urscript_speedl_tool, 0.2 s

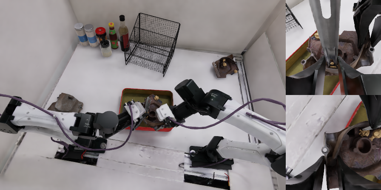R 100 656 242, -71 66 -25, -43 -13 89, 24. L 16 616 277, 81 17 56, 55 10 -83, 21. Camera 826, 1 86 50, 100 -2 0

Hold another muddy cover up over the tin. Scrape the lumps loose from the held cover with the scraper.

speedl(in_tool([-0.001, -0.001, 0.003, -0.02, 0.01, -0.01]), a=5) # right
rq_move(255) # right
speedl(in_tool([-0.002, -0.007, -0.001, 0.01, -0.01, -0.02]), a=5) # left
rq_move(255) # left
